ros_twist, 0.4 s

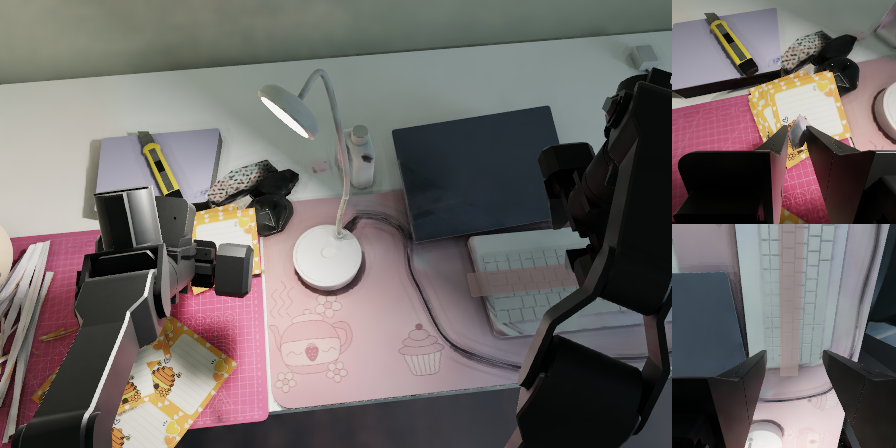R 339 -344 121, 0 -1 -100, -100 1 0, 52. L 404 127 73, 60 -14 -79, -23 -97 0, 13. Camera 46 -23 773, 48 -5 -88, -11 -99 0

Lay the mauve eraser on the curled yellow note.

right_twist: {linear: {x: 0.000, y: 0.000, z: 0.000}, angular: {x: 0.00, y: 0.00, z: 0.00}}
right_gripper: {position: 0.052}
left_twist: {linear: {x: -0.209, y: 0.129, z: -0.012}, angular: {x: 0.01, y: -0.01, z: 0.49}}
left_gripper: {position: 0.000}
